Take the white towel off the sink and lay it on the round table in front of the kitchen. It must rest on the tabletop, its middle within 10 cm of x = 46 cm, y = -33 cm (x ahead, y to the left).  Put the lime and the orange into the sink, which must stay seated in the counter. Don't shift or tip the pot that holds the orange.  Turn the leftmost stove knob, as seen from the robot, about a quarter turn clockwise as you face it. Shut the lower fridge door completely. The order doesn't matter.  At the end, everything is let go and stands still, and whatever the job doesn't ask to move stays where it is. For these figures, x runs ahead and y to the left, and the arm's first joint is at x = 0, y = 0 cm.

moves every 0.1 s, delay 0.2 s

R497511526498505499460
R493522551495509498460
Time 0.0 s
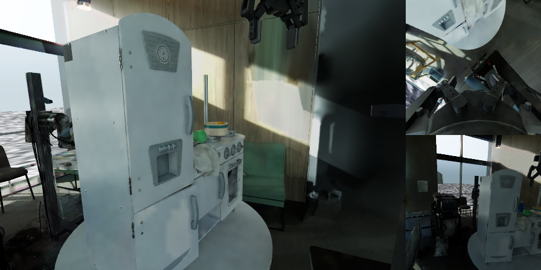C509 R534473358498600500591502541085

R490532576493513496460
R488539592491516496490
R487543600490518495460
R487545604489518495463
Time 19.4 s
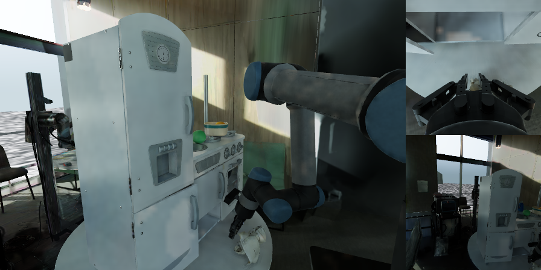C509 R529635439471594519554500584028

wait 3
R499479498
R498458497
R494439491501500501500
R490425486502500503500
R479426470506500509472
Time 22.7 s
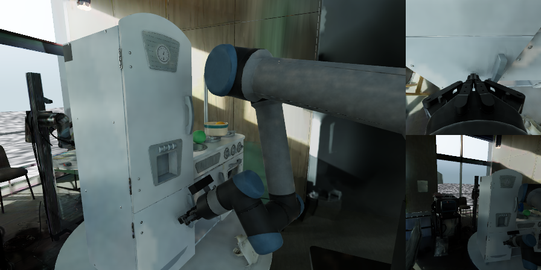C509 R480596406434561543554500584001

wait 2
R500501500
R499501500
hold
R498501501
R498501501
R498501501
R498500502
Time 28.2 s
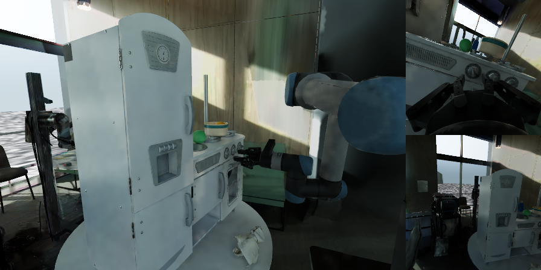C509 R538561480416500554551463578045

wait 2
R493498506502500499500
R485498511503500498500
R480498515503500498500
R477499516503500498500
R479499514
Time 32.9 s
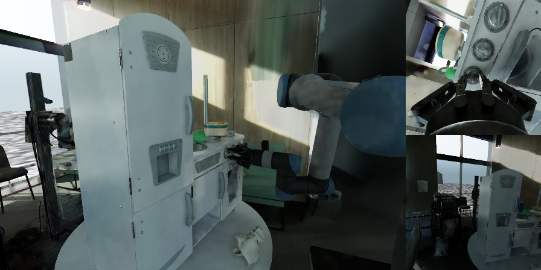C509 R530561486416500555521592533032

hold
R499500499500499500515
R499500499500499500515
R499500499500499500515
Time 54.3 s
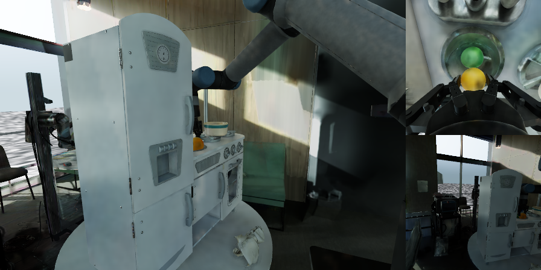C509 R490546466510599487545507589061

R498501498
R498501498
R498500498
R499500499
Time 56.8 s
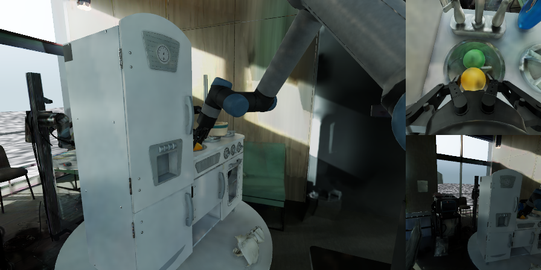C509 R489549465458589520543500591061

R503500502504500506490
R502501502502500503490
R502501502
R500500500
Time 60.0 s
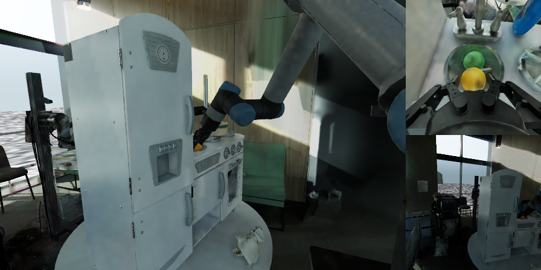C509 R490547464451584525542498591070

R544444477499503498500
R551443472498505498500
R558444466497507497500
R564446463496509496500
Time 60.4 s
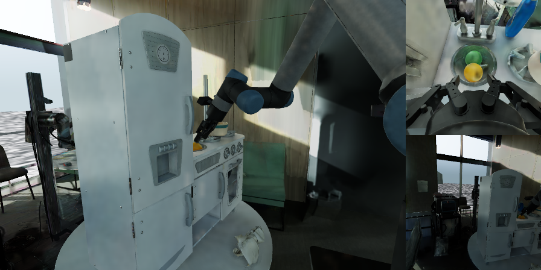C509 R498536459453585525543498590070

R562452464496510495500
R558457466496509495500
R547466473497508496500
R536474479498506497500
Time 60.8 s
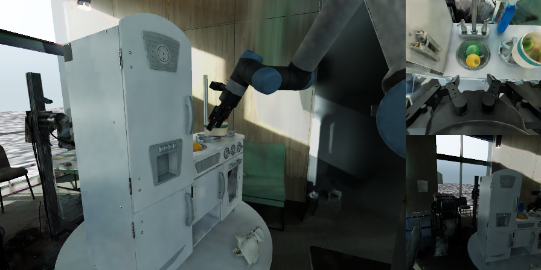C509 R512524451457587525550500587070

R524483486499504498500
R515490492499503499500
R509495496
R506497499
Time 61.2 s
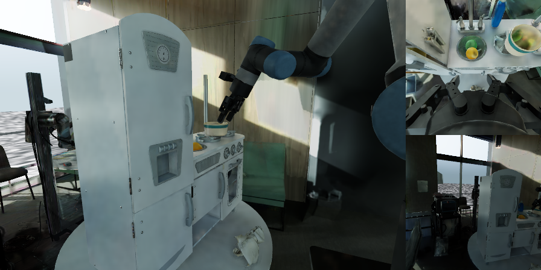C509 R520518446460588525553500585070

R504498500
R503499501
R503499501
R502500501
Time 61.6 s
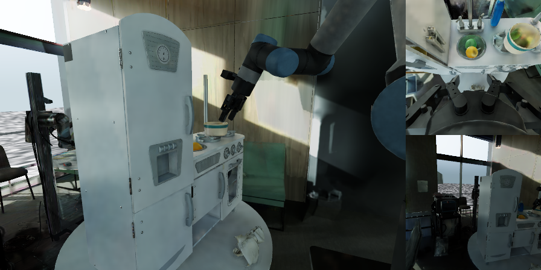C509 R521517445460588525554500584070

hold
hold
hold
hold
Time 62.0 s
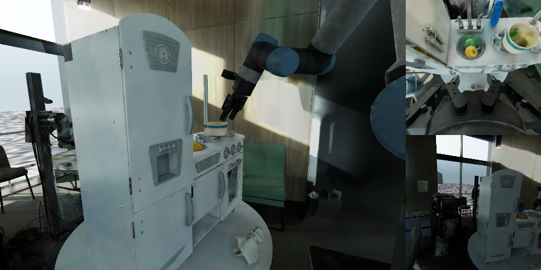C509 R521517445461588525555500584070

hold
hold
hold
hold
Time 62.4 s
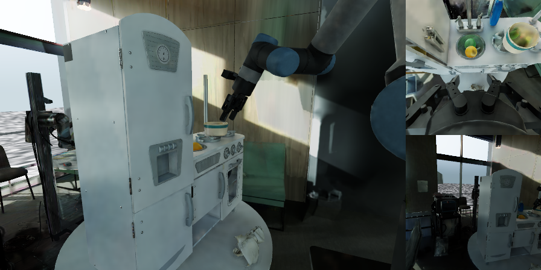C509 R521517445461588525555500584070

hold
hold
hold
hold
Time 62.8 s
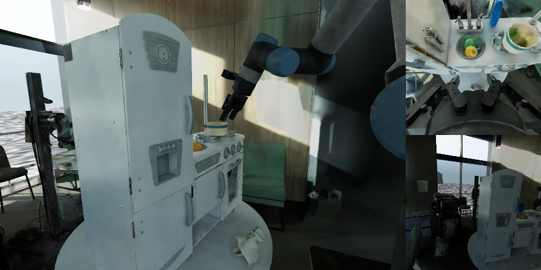C509 R521517445461588526555500584070

hold
hold
hold
hold
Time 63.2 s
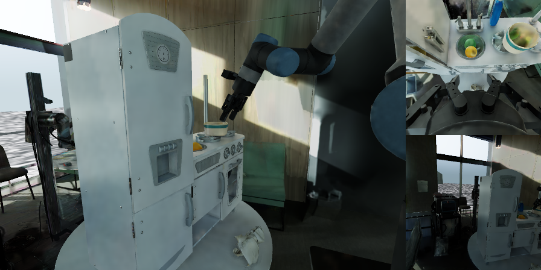C509 R521517445461588525555500584070

done
